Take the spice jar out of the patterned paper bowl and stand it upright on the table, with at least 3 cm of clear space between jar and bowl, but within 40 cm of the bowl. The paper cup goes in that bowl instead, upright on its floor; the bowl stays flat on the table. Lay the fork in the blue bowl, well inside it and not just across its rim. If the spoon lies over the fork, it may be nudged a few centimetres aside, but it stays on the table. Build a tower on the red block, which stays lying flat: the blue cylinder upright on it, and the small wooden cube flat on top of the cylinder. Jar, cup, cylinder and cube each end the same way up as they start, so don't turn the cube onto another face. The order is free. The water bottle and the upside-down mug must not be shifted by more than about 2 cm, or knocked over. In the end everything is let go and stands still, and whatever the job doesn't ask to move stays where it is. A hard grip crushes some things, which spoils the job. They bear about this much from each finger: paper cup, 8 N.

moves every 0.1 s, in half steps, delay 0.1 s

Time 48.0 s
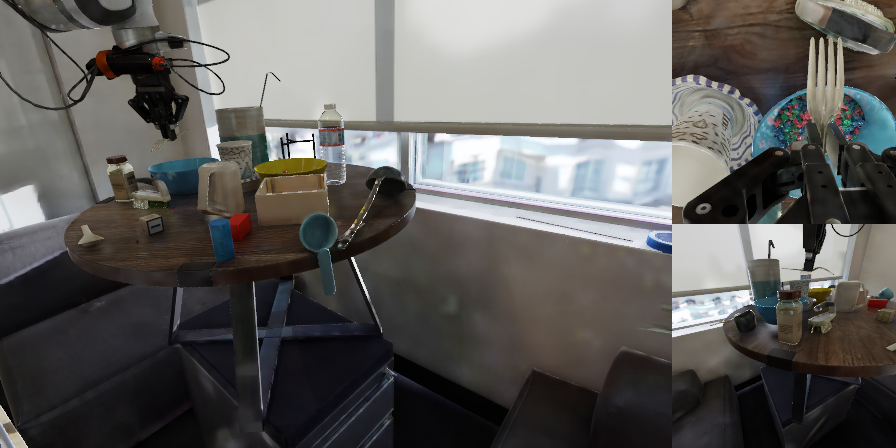C522 R402527460501598519401499513012e366449333

R498528580506514496490
R501530585507516494490
R500532587507516494490
R500552575505512493490
R504566559505508493490
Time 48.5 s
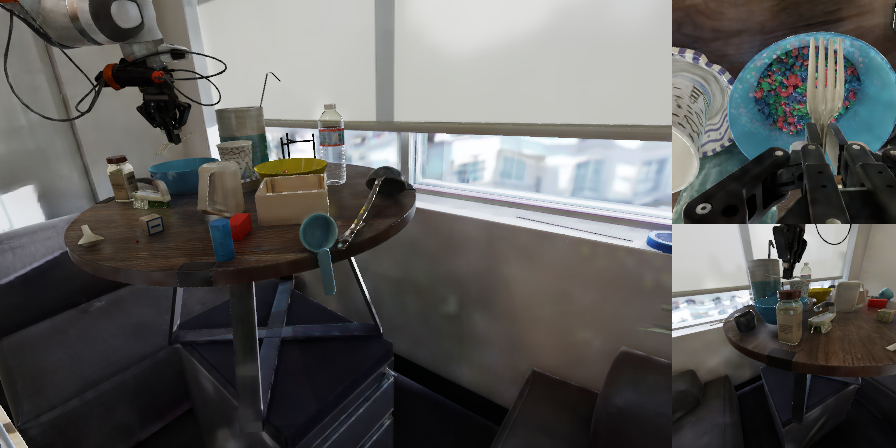C522 R399532474503597522403498522012e370451343

R509562539503504492490
R512560526502502494490
R514552514502500494490
R514546507503500492490
R512540502501500492490
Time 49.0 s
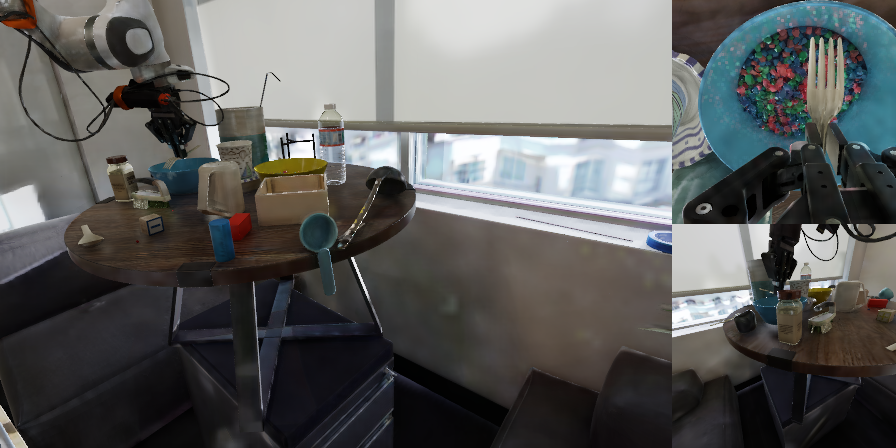C522 R398542480503597523403497525012e373453350

R511536498501498492490
R510534495501498492490
R510532495503498492490
R510526495503498492490
R510528495503498492490
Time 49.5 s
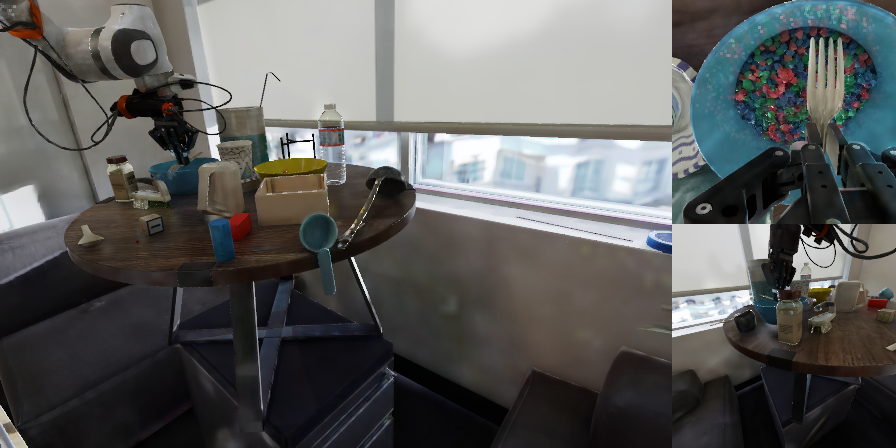C522 R398546481503597523403497525012e374454352

R510528495503498492490
R511528493501498492490
R511524493501498492490
R510518495501500492490
R510514495503500492490
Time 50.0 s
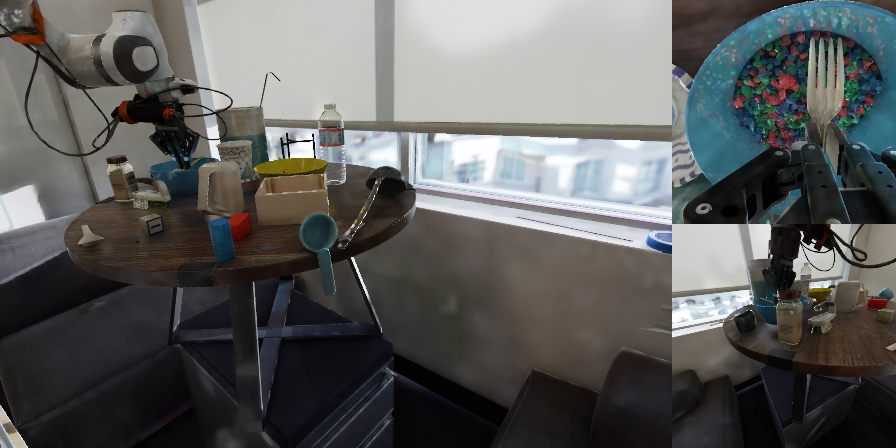C522 R398549481503597523403497525012e374454352

R508512495503498492490
R508512495503498492490
R507510494
R505508493
R503504491
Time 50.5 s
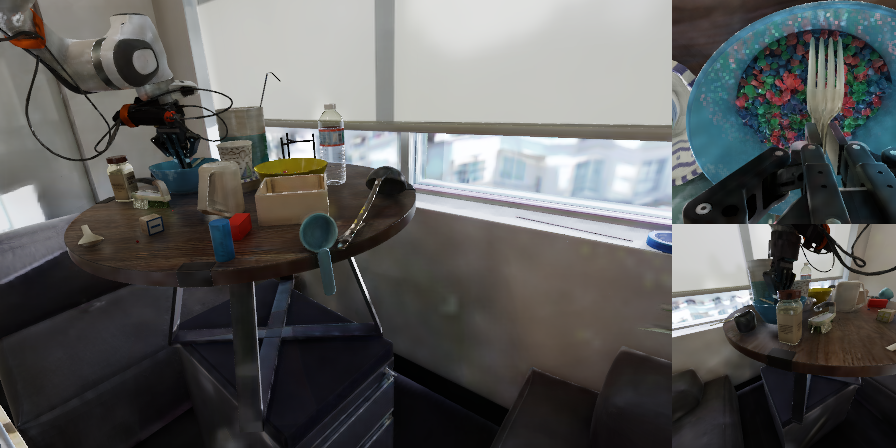C522 R399550481506597524403499524012e374454352

R502502490
R501502492
R502500494
R503498497
R502496501
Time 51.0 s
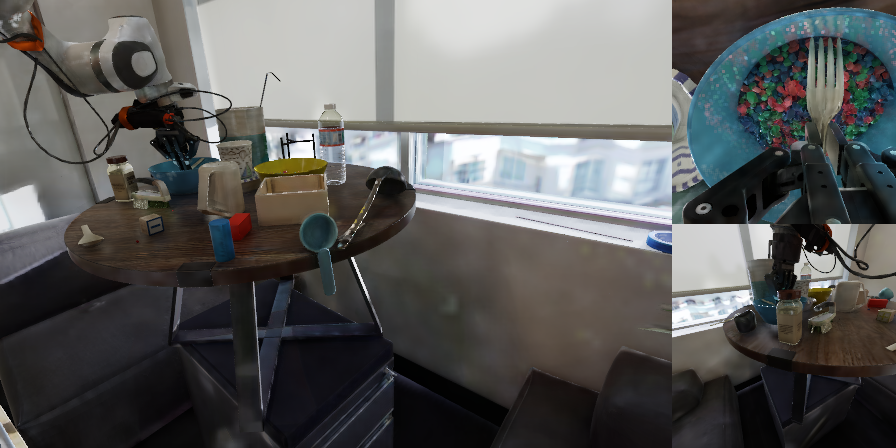C522 R399551480506597524403500524012e374454352

R502496501
R502496501
R502496501
R502496501
R499496502
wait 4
R499500502499500502522
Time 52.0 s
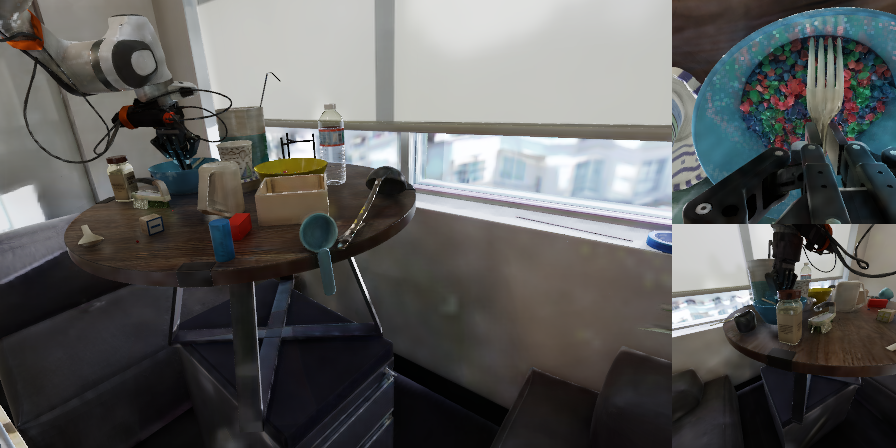C522 R399550480506597524403500525012e374454352

R499500502499500502522
R499500502499500502521
R499500502499500502513
hold
hold
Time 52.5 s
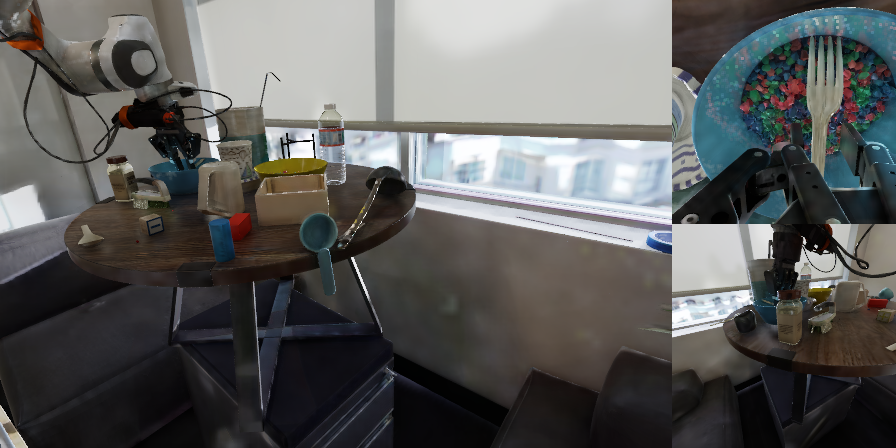C522 R399550480506597524403500525033e374454352

hold
hold
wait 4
R499490497
R499482496
R503456480
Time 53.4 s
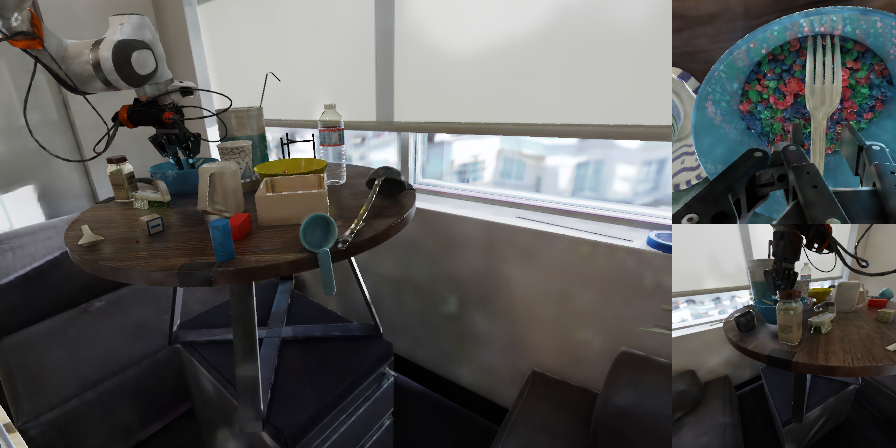C522 R399550480506597524403500525033e373454351

R507432464
R524418430496502499522
R536410400496506501522
R544424391494506500519
R543442388496506501511
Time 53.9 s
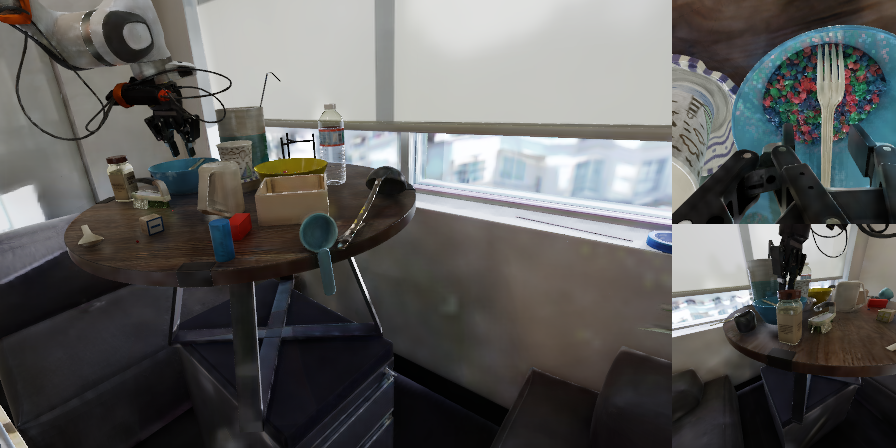C522 R403538473505598522404499528049e371452345

R540460391496506501500
R524482417
R523486419496502499500
R526488416496502499500
R534484408496504501500
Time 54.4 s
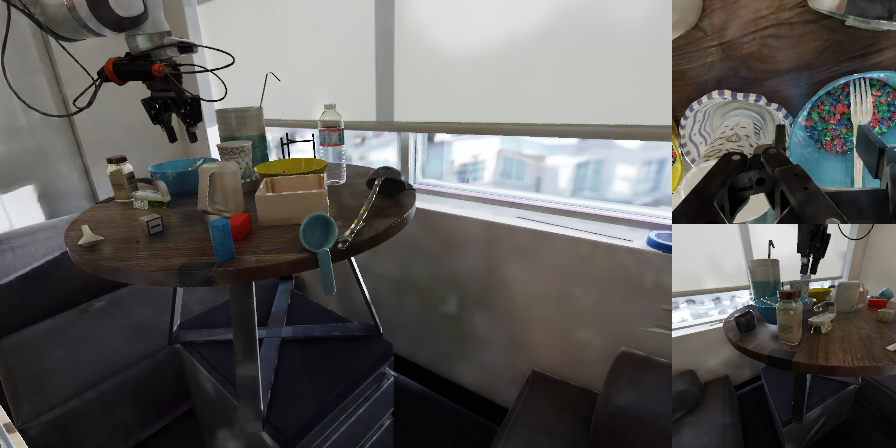C522 R411529457505598518405499533055e367449333

R528486423
R530488419498504499500
R529490415498504499500
R534492406497504501500
R526496422
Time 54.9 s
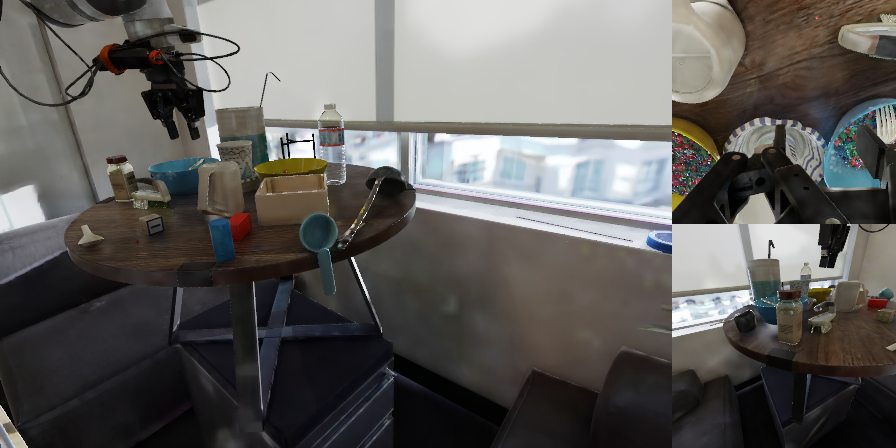C522 R417526445505599515407499536055e364449327

R527498420498504499500
R528502417498504499500
R534504406496504501500
R528504423
R529504421498504499500
